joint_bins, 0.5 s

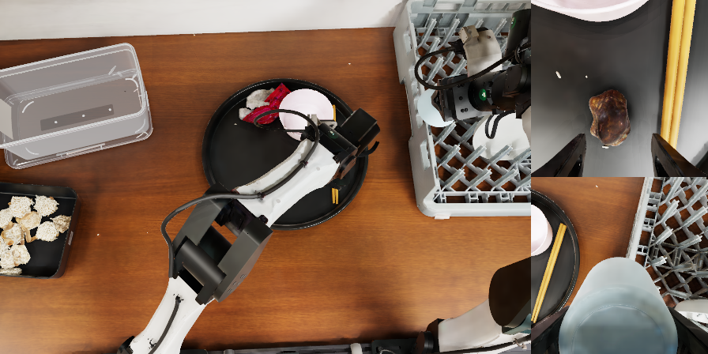R joints -10 99 99 -63 -11 -19, 418 -298 240, 47 10 -88, 19 -98 -1, 64. L joints -46 132 106 -53 -13 -43, 367 -78 40, 28 1 -96, -3 -100 -2, 47. Camera 28 47 893, 37 -2 -93, -5 -100 0

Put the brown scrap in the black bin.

128 128 128 128 128 128 159 129 134 130 131 128 128 129
